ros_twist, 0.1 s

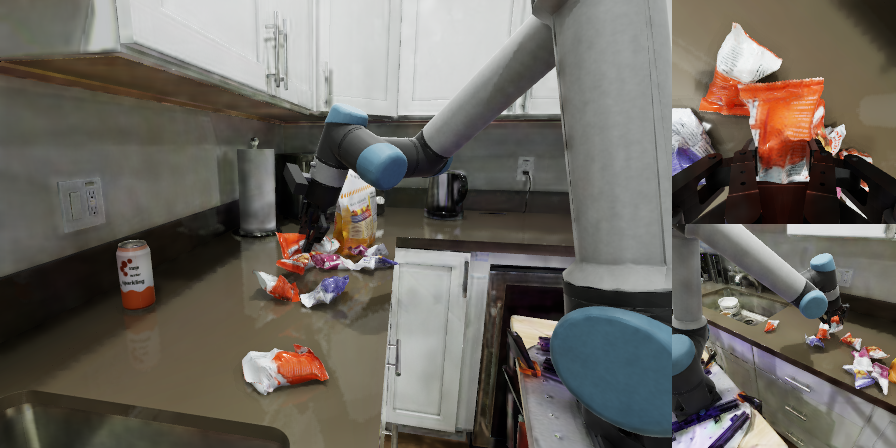R 585 -191 111, 39 -12 -91, 62 -70 36, 35. Camera 237 513 321, 35 -91 -21, -93 -36 1

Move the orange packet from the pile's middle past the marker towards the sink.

twist: {linear: {x: 0.036, y: 0.357, z: 0.010}, angular: {x: 0.00, y: -0.01, z: 0.89}}
gripper: {position: 0.000}
